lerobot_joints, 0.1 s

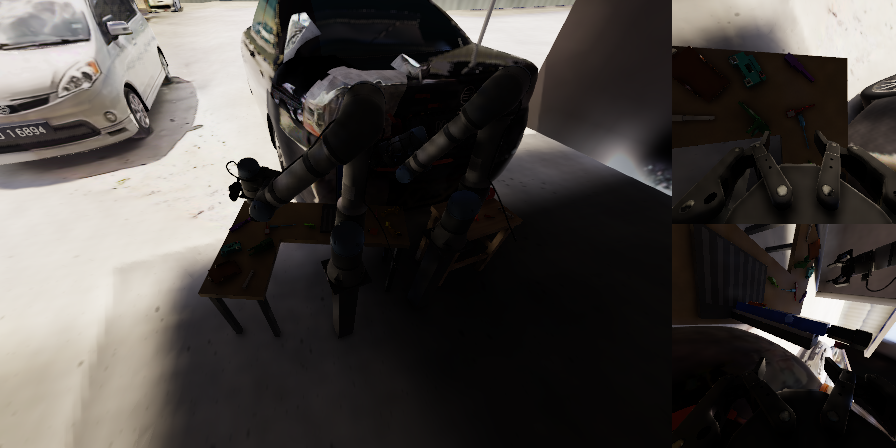R joints -59 -97 -141 22 116 -124, 447 0 798, 40 76 -52, 0 57 82, 88. L joints -28 -88 -135 -37 77 -5, 368 524 690, 28 4 -96, 87 -43 24, 70. Camera -509 482 1448, 66 -24 -71, -35 -94 0
{"right_j1.pos": -58.9, "right_j2.pos": -96.7, "right_j3.pos": -141.3, "right_j4.pos": 22.4, "right_j5.pos": 116.1, "right_j6.pos": -124.0, "right_grip.pos": 100, "left_j1.pos": -28.4, "left_j2.pos": -87.8, "left_j3.pos": -134.8, "left_j4.pos": -37.1, "left_j5.pos": 77.1, "left_j6.pos": -5.2, "left_grip.pos": 80}

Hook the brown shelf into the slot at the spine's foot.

{"right_j1.pos": -58.9, "right_j2.pos": -96.7, "right_j3.pos": -141.3, "right_j4.pos": 22.4, "right_j5.pos": 116.1, "right_j6.pos": -124.0, "right_grip.pos": 100, "left_j1.pos": -19.7, "left_j2.pos": -97.7, "left_j3.pos": -128.2, "left_j4.pos": -40.1, "left_j5.pos": 81.9, "left_j6.pos": -14.6, "left_grip.pos": 80}
